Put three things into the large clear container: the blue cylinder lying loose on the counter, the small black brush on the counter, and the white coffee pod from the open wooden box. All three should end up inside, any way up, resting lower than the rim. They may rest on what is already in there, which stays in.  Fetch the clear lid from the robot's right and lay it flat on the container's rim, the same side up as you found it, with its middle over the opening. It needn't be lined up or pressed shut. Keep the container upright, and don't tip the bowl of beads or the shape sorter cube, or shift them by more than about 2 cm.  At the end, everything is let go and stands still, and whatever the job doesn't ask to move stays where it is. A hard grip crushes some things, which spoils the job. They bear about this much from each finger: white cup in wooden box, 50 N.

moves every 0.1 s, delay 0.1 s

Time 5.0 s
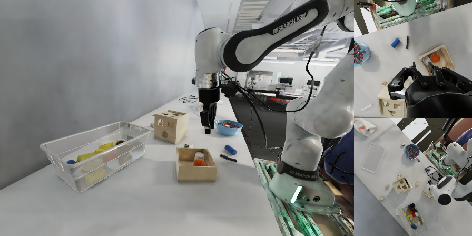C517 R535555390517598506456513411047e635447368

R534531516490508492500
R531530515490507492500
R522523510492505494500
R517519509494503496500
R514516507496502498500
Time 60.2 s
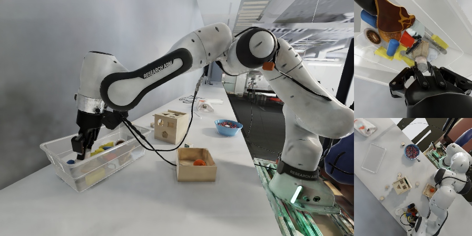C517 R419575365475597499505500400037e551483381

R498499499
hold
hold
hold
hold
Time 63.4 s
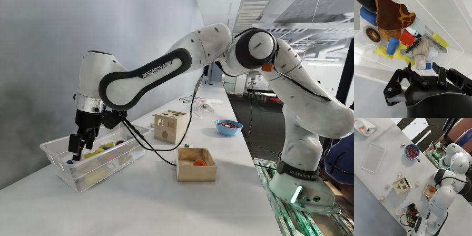C517 R418573365474597499505500400074e551483382

R512442532
R516457544501502499500
R518474550501504499500
R520489547501506498500
R520498544502508498500
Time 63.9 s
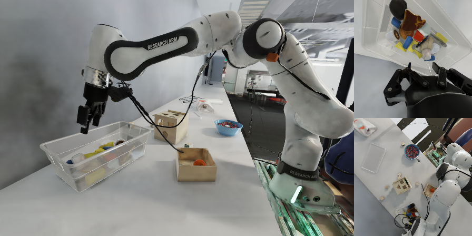C517 R421555378474597500503501400074e557475385

R521500542502510498500
R521498543503512498500
R521497545503514498500
R521497546504515498500
R521497546504516499500
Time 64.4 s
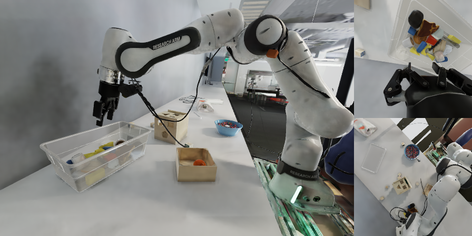C517 R426554395476597505492503400074e561472388

R520498546504516499500
R520499547504516499500
R520499547505516499500
R520500548506516500500
R520500548506516500500
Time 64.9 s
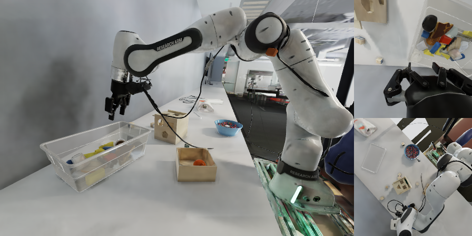C517 R432553413479597512474506404074e564469391

R519501548506515500500
R518501548506515500500
R517501549506515501500
R517501548507515501500
R517501548507515501500
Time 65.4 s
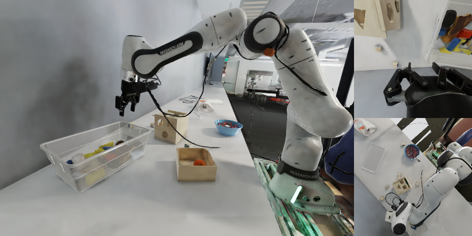C517 R438553431483597519458510410074e565468393

R516501547507515502500
R515501547507515502500
R515502547507514503500
R514502548507514503500
R513503547507514504500
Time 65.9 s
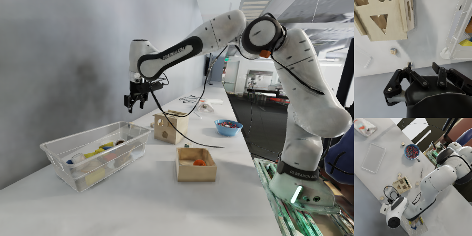C517 R445553449487595527443515419074e566468396

R513503548507514504500
R511504548507514504500
R510505548507513504500
R509506548507513504500
R508508549508513504500
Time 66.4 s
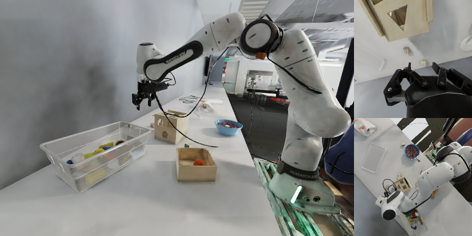C517 R452553466490593534430518431074e567468399

R506509549508513505500
R505510550508513505500
R504510551508513505500
R503509551508513505500
R502509552509513505500
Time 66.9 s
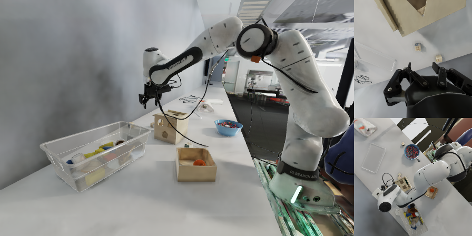C517 R459555483493591541419519444074e567470402

R501509553509513505500
R500509553509512506500
R500510553509512506500
R500511554509512506500
R500511554509512506500
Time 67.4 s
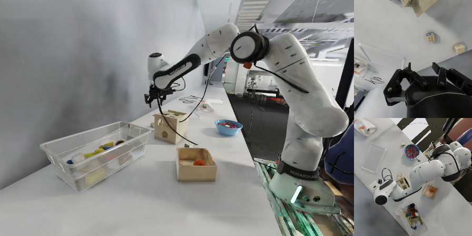C517 R464557501496588548411518459074e565474406

R500512554510512506500
R499513554510511506500
R499514553510511506500
R499516553510511506500
R499518553510511506500
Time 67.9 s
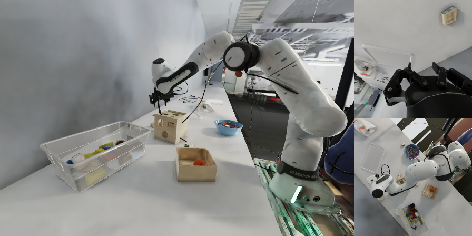C517 R470560518499584554405515474074e563480411

R499519553510511506500
R498522552510509506500
R497524550509507505500
R496525547509506505500
R493521537508504504500
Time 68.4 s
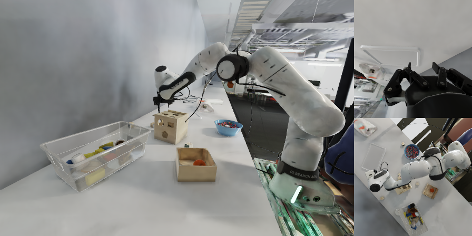C517 R475566534502580560401512488074e560489417

R491522529506502503500
R489522521505501503500
R488521517505500502500
R489520515504500502500
R489518513504500502500
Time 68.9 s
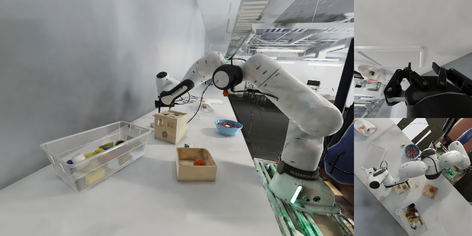C517 R477573542503579562401510492074e559496422

R490516512504499502500
R490514511504499502500
R490514511504499502500
R491513511503499502500
R490513510503500502500
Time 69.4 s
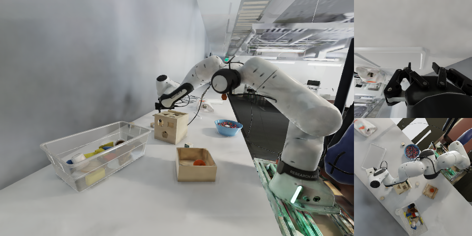C517 R477577545504578562401511492074e558500424

R490511509503499502500
R489509507503499503500
R489507505503499503500
R489506504503499502500
R490506504503499502500
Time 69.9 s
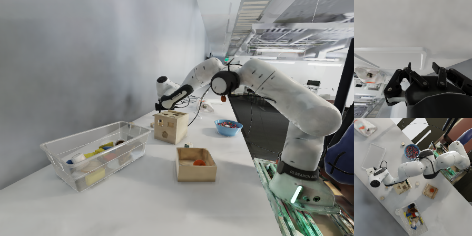C517 R477579546503578563401510492074e558502425

R490506504503499502500
R492506504
R495505503
R497502503
R499499502
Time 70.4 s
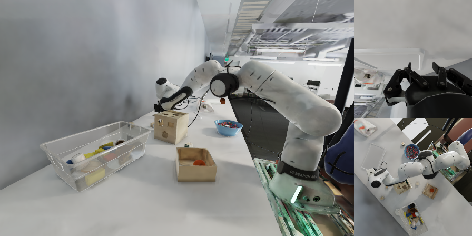C517 R474581546501577564401508492074e558504425

R501497502
R501497501
R502498500
R501500499
R501500498
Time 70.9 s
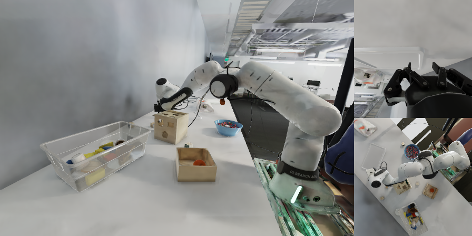C517 R474580547501576565401508492074e558505426

R501500498
R501500498
R501500498
R501500498
R501500498
R501500498
R501500498
R501500498
R501500498
R501500498
R504503501
R506507504
R504513504
R502518504
R500520504
R498521504
R498516505
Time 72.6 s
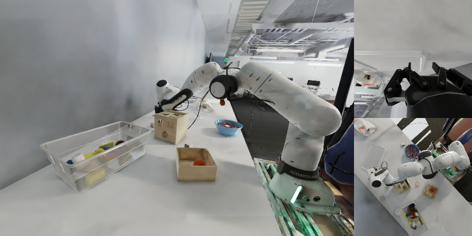C517 R476584547503577564401510492074e558506426

R498513505
R500508506
R503506507
R507505507
R510504507
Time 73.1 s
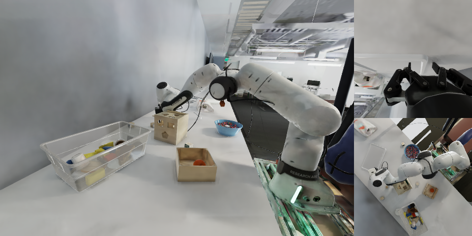C517 R477587547503577564401510492074e558507426

R514504507
R518506505
R525506496499499502500
R531506486499497501500
R537506477498496501500
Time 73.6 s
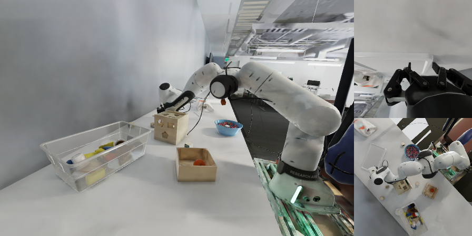C517 R480587550500575566401510490074e559504426

R541506470498496501500
R544506465497496501500
R544506463497495501500
R536506469497497500500
R534506471497498500500
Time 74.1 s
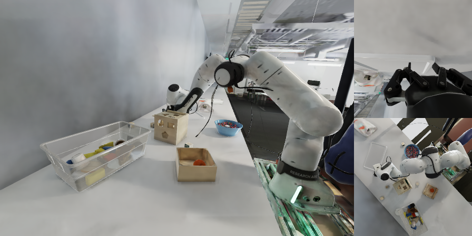C517 R490587544495574567402510481074e561491422

R531506474497498501500
R528505476497498501500
R524505480
R518504485
R512503489
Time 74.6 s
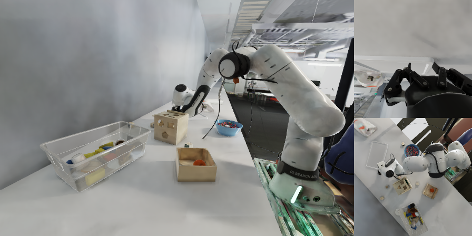C517 R498587538492576565403510477074e564484418

R508493493
R506483495
R505483496
R504485497
R504489497
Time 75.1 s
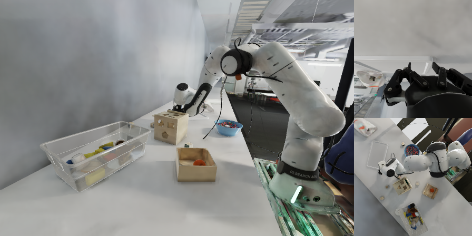C517 R500585536492576564403509478074e566481417

R504493497
R503495498
R503496498
R502496498
R501496499
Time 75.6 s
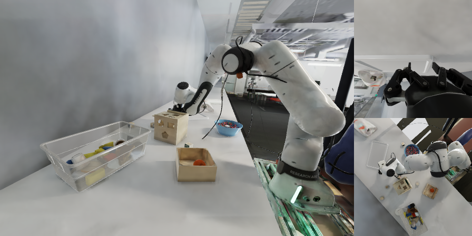C517 R500584536492576564403508478074e566479416

R501498499
hold
hold
hold
hold
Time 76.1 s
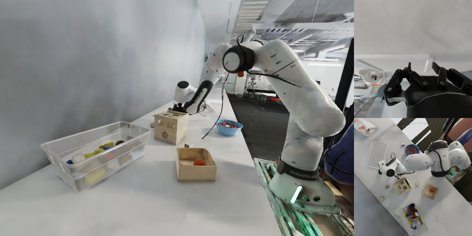C517 R501583535493577564403509478074e567478416

hold
R499500502
R499500502
R499500502
R499500502
R499500502
R499500502
R499500502
R498500501
R498500501
R498500501
R498499501
R499500501
R499500501
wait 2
R500493501
R500485501
R508478508
R516474513499501501500
R527478519497502501500
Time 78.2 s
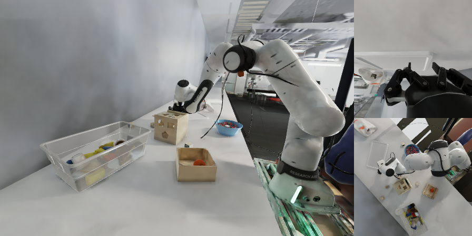C517 R501579537492576564403508478074e568478417

R533484523496503502500
R537492526495504502500
R538498528495504503500
R536501528494504503500
R535503528494504503500
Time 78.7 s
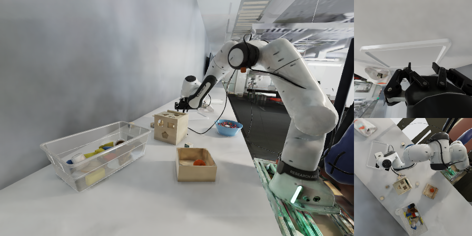C517 R513575547492578562402504481074e576476423

R534504529494504503500
R533505529495504502500
R533508530495504502500
R532511531495504502500
R531513533495504502500
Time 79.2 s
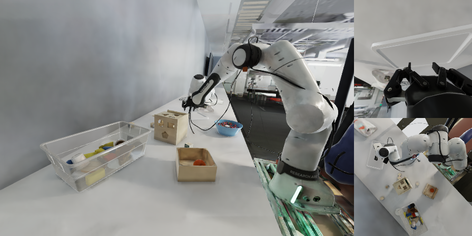C517 R527575559491582557401499486074e584477430

R531514534495504502500
R531515535495504503500
R530515535495504503500
R531515536494504503500
R531515536494504502500
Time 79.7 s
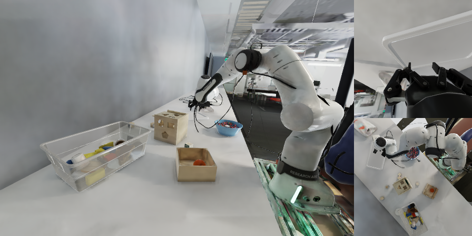C517 R541577570491584553400495491074e592481438

R530514536495504502500
R529514537496503502500
R528515537496502502500
R528516537497502502500
R520518528
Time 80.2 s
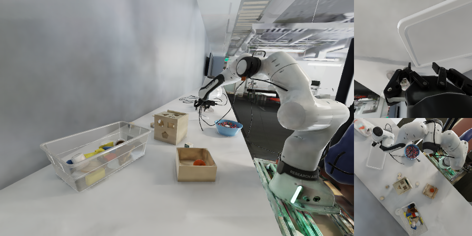C517 R555579582491587549400492496074e598488445

R510520518
R500521509
R494521504
R493520502
R494520502
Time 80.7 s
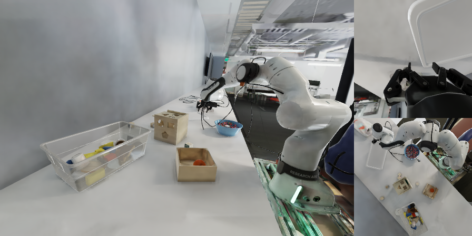C517 R560583588491587548400491497074e601495449

R494517501
R493515501
R490512500
R487509500
R485508499
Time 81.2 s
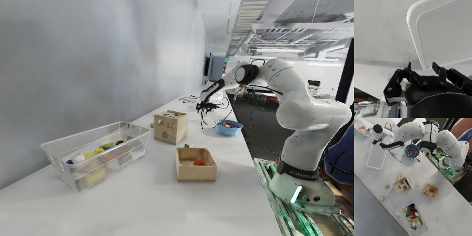C517 R559587587491588547400491497074e600497450

R483507498
R482509497
R482510497
R485510487
R488510477
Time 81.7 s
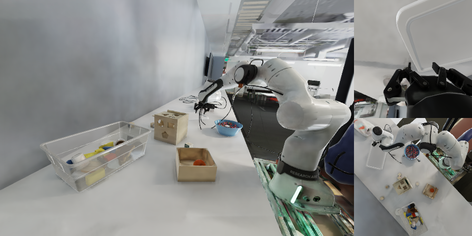C517 R554587586490588547401491495074e598496449

R492509467
R497507458
R499506450499503498500
R501506445498502497500
R503506442498502497500
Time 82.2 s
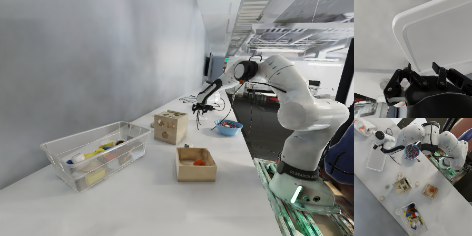C517 R549588579488586549401489495074e596491446

R504506441498502497500
R505506441498503497500
R505506442498503498500
R507506453498503498500
R507506456499502498500
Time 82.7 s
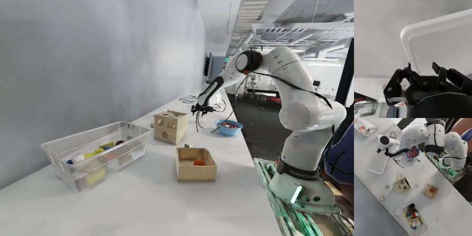C517 R546588564489587548401490495074e594481439

R508505460499502498500
R508505462499502498500
R507505468499502498500
R507504475499502498500
R508503481
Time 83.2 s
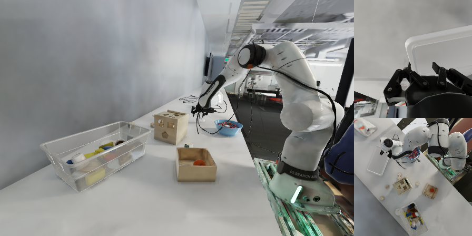C517 R546588555489587548401490495074e593476434

R508493485
R508484488
R508484489
R508487489
R508494488499503499500
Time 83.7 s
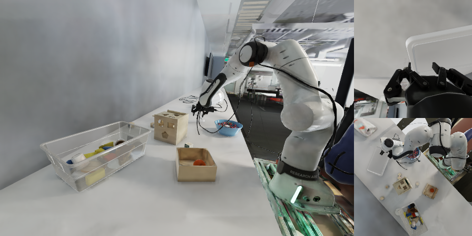C517 R546584554489587548401490495074e593473432

R508500488498502498500
R507502489498502498500
R507502489498502498500
R506500491
R504499494
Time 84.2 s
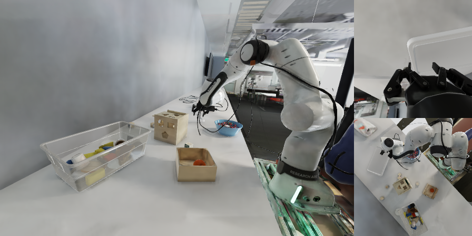C517 R547584552490587547401491495074e594472431

R503498496
R501499499
hold
hold
R500501502
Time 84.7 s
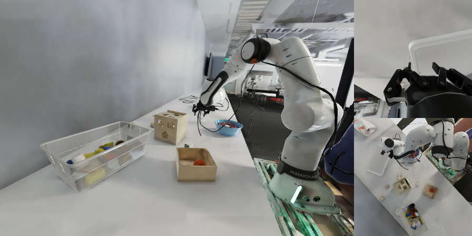C517 R548583551491588547400492497074e593471430

R499501502
R499501502
R499501502
R499501502
R499501502
R499501502
R499501502
R499501502
R499501502
R499501502
R499501502
R499501502
R499501502e499502501
R497501505e497503502
R495500508500498499500e494506503
R492500512500496498500e490509504
R488499515500494498500e486512505
R482499518499492497500e482515505
R477498520499490497500e478518506
R470498520499488497500e475521506
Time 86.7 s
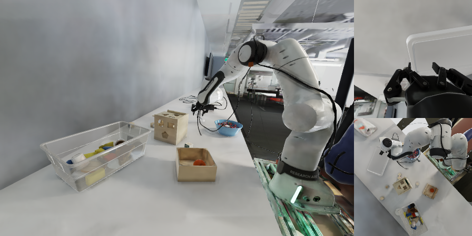C517 R545583555491588546401494491074e590474431

R463497520499485497500e472524505
R456497519500483498500e470527505
R448496517500480499500e469529504
R441494513501478500500e468531502
R433493509502476500500e467532501
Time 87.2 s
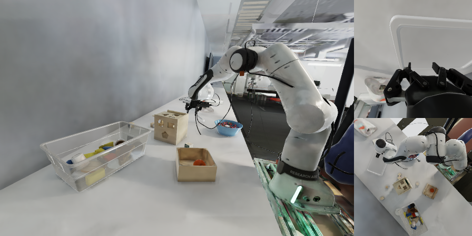C517 R530581559484589543404496472074e581480431

R426491505504474501500e467533499
R419489500505472503500e468534498
R414487494506470504500e469534496
R412486489507470504500e470534495
R412484484508470505500e472533494
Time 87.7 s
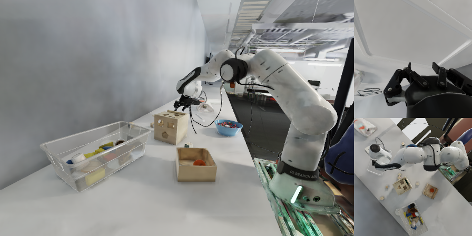C517 R501577556468587537419495442074e570489429

R413484480509470506500e475532494
R418484477509471506500e477530494
R425485477509473506500e481528495
R434486478509476506500e484526496
R445488481508480506500e487523497
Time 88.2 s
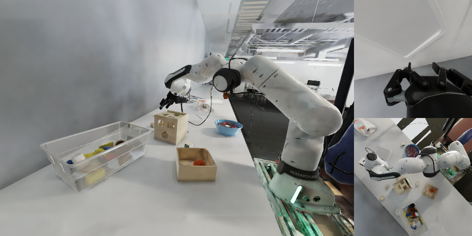C517 R469571544450581529445496416074e561497425

R458491486507485505500e491519499
R473493494505490504500e494514501
R487496501504494503500e498510503
R497497507503497502500
R502498509
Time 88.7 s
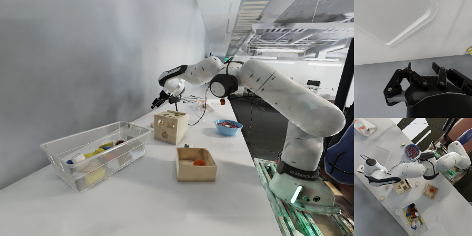C517 R455568536442578524460499408074e557502423

R503498509
R502498508
R502498508
R502499507
R501499505
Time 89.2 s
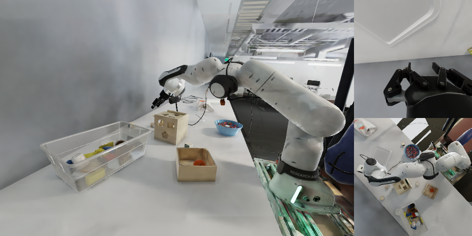C517 R455568537441577525461500408074e557502423

R501500503
hold
hold
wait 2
R500514500
R500529501499501500500
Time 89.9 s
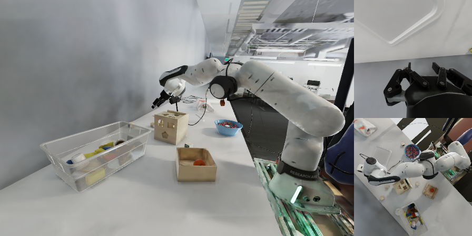C517 R455568539441576525461500408074e557504424

R499543502
R499551503
R495544502
R492533501
R492521501
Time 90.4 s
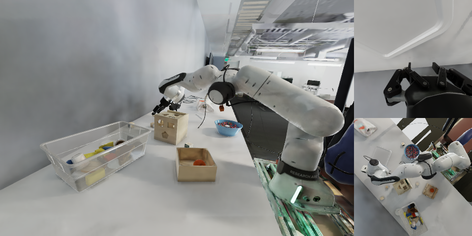C517 R456583538442578523461498408074e556510426

R492512502
R497507503
R501504505
R507501506
R511499506
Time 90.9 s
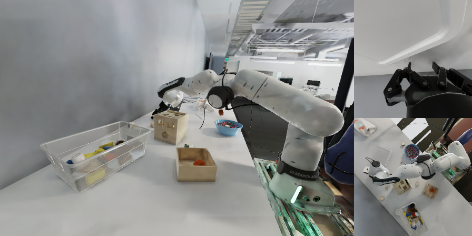C517 R455589537442578524461499408074e556514426

R517497506
R522497504
R533496504500499501500
R543496504499497500500
R551496504499496500500
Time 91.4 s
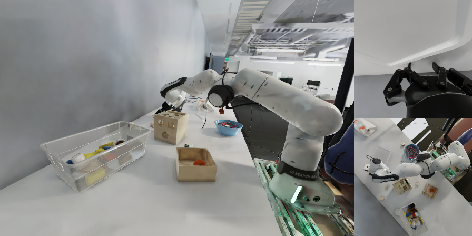C517 R461589542441577525462500408074e558513428

R555497502498495500500
R555497498497494500500
R553497495497494500500
R553497493497494500500
R552498491497494500500
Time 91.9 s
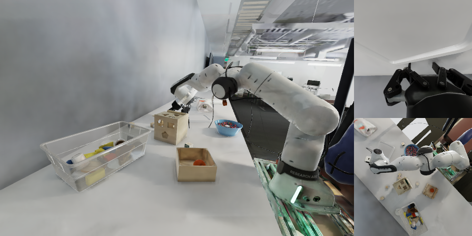C517 R479589549440577522467502406074e563505432

R537498487497496501500
R537497487498496501500
R538497487498495501500
R530498486498496500500
R536498488497496500500
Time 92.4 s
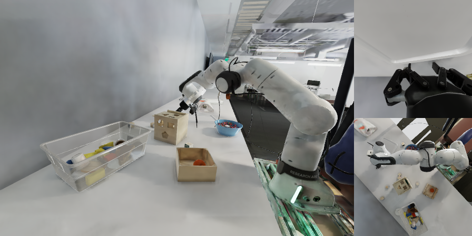C517 R494589551439577519473501404074e569499434

R540497489498496501500
R532498488498497501500
R537498488498496501500
R540498488498496501500
R531498487498496500500
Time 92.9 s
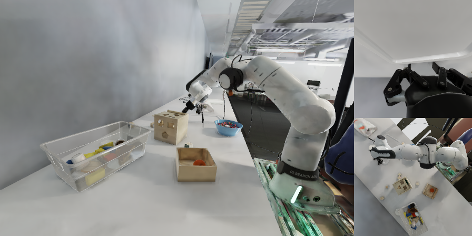C517 R506589553438577516477501403074e573496436

R536497487498496500500
R540497488498496500500
R531498486498497500500
R537498487497496500500
R542499487497495499500
